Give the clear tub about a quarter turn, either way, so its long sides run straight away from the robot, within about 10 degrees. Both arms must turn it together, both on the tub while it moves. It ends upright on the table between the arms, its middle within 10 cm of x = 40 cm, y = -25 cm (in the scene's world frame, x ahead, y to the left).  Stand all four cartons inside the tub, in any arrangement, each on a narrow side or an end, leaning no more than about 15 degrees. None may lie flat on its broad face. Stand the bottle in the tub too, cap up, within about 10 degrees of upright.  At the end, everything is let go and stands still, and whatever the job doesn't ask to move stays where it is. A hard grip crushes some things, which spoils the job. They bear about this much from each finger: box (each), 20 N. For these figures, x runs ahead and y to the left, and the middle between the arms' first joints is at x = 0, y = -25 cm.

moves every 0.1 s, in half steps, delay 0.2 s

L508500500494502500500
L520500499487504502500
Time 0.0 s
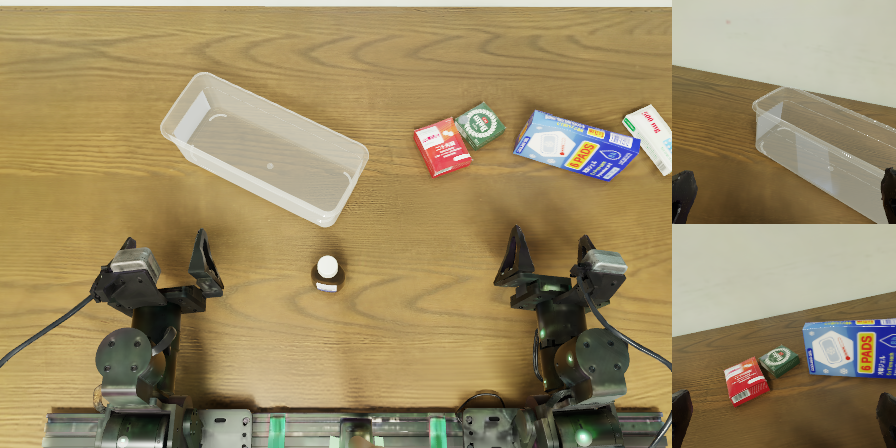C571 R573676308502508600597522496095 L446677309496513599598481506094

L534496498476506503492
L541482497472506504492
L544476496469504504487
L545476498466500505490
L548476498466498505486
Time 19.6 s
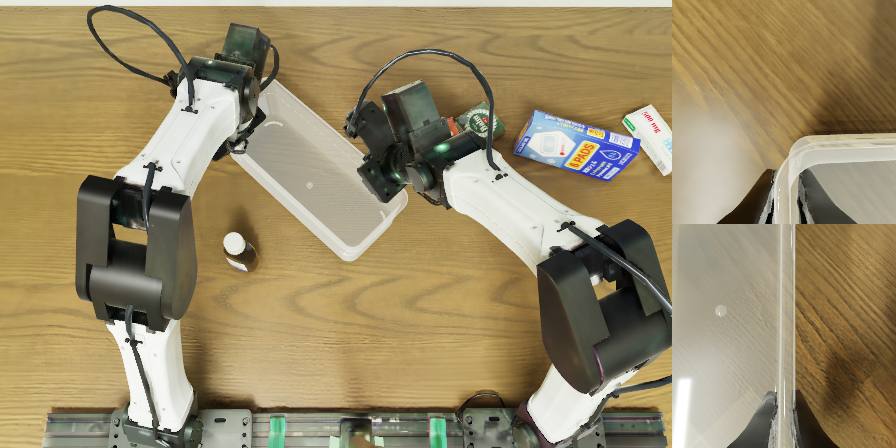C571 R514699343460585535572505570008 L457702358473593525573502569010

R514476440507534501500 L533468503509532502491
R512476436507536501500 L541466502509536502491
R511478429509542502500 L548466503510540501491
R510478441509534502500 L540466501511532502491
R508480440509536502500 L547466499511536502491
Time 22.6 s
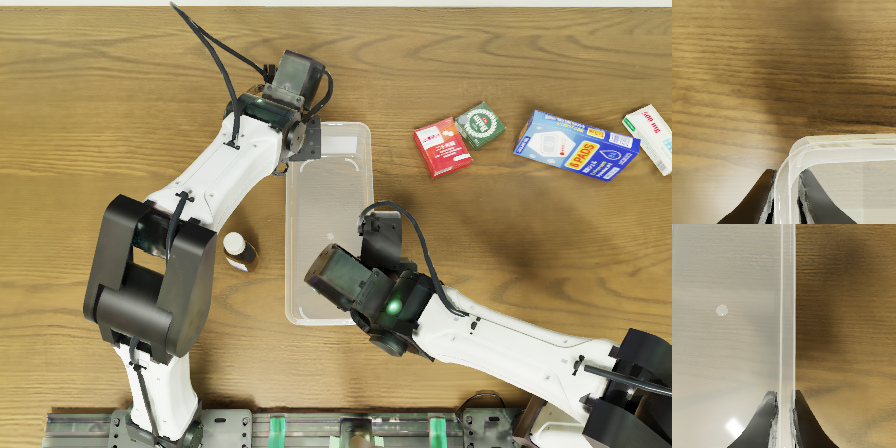C571 R515701305496583555600504501008 L484703356501592540600499500010

hold
R501496501 L497494500
R501490501 L497490503
R502488510 L499486510
R501486520 L501484520
R500488524 L501484528
R502490531 L503488535
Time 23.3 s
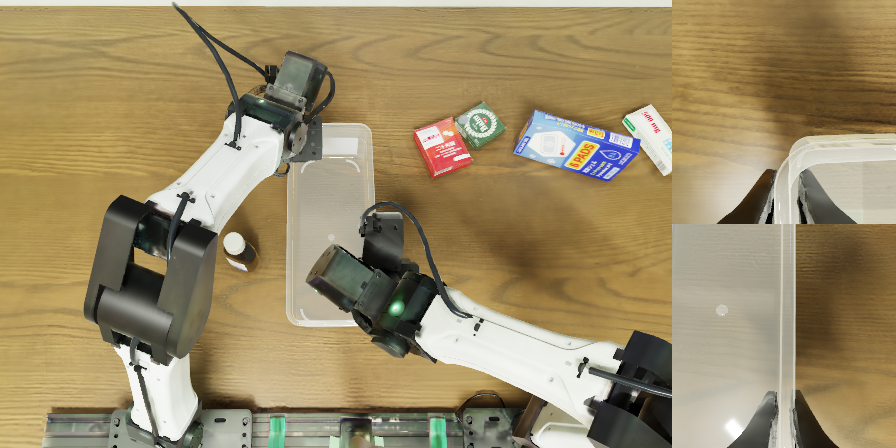C571 R516700304496584555600504502008 L484703356501592539600500500010

R502492534 L503490538
R500494530 L502490534
R497498530 L500494533
R496502531 L500498535
R497502530 L500498533
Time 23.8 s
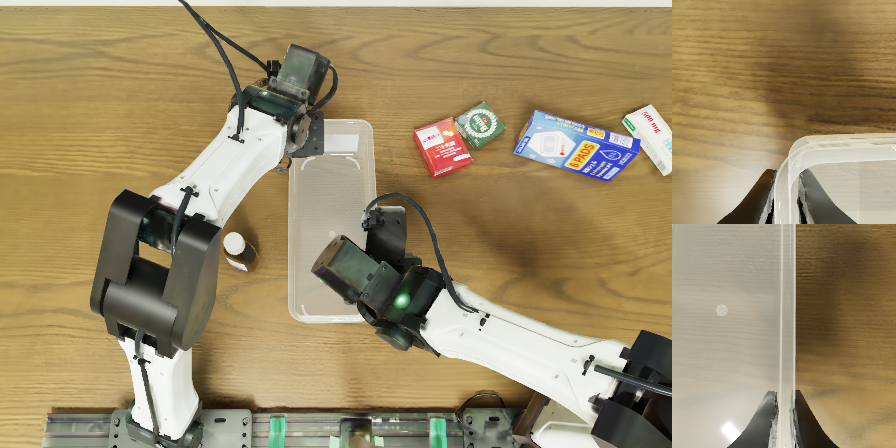C571 R516700306495584554600505502008 L485702357500592538600500500010

R496502526 L499500528
R494504522 L497502524
R495502520 L498502523
R495502520 L498502523
R494502519 L497502521
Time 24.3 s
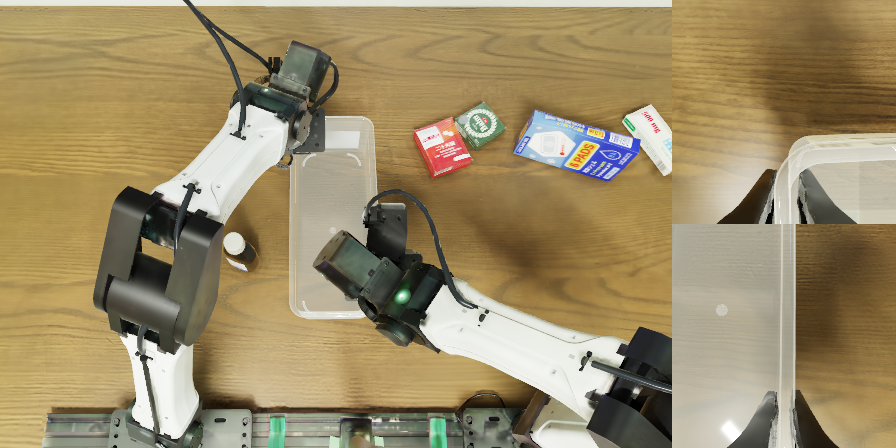C571 R517700307495584554600505502008 L485702359500592539600500500010

R494502519 L497502521
R497500516 L497502519
R496500510 L498500514
R497500506 L499500510
L500500506
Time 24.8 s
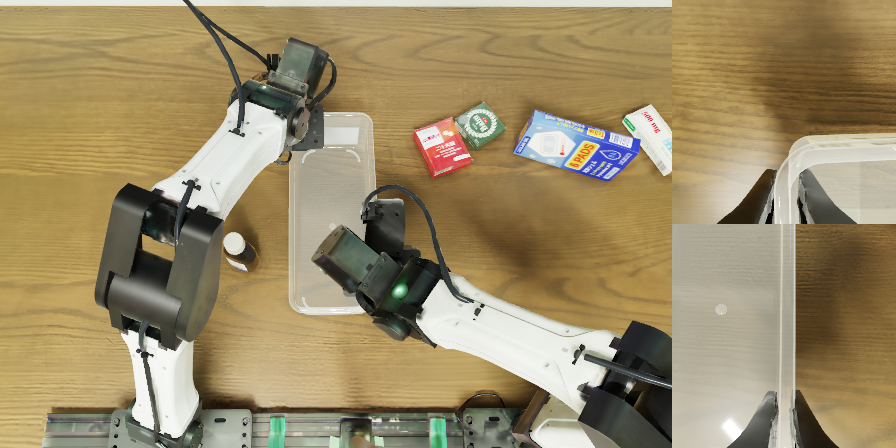C571 R516701309496584555600504502008 L485703361500592540600500500010

hold
hold
hold
R499500499500500500529 L501500501500500500527
R499500499500500500529 L501500501500500500527
R499496499501502501515 L501500501500500500518
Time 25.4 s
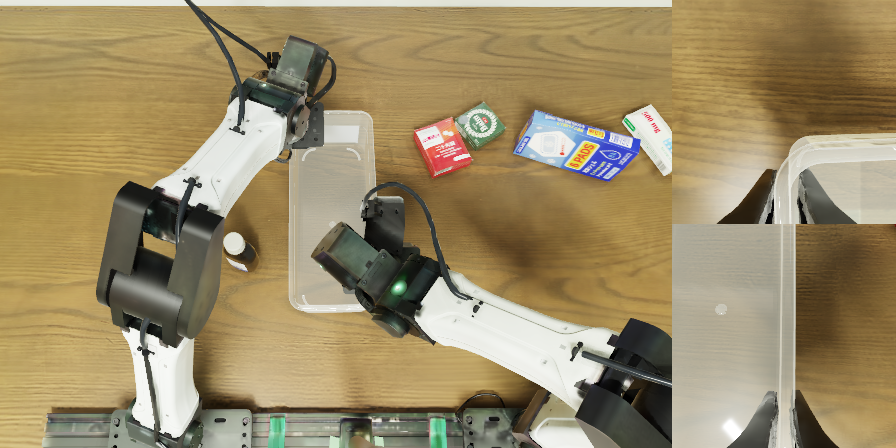C571 R516701310496584555600503502014 L485703361500592540600500500014

R499492501 L503492500
R499492501502504504500 L504490501
R500492503503504503500 L504490501
R500478492 L503474494
R501464484 L502458486
R500438470 L500428473
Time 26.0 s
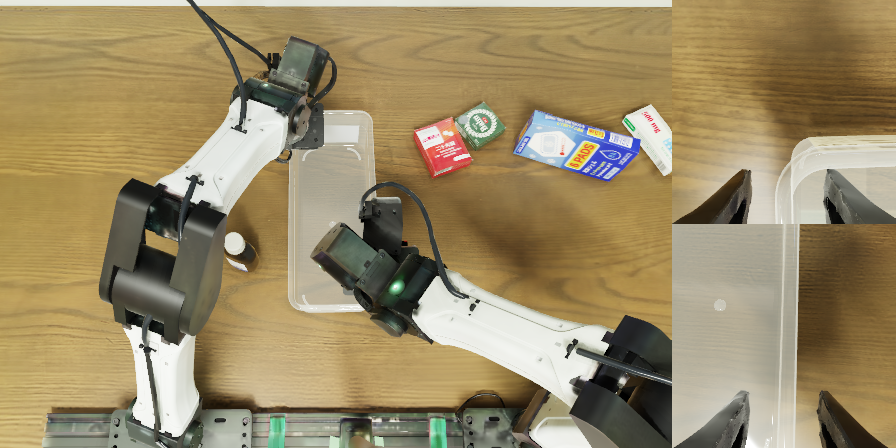C571 R516702310497584554600502503036 L484704361499592539600501500036

R497418462506502505500 L505394467507500495500
R505402467512500508509 L477370463522496496500
R517396475516500509509 L447368460535492497500
R534428510522496509538 L420406454534488501500
R543462542527492509534 L409446458529486504500
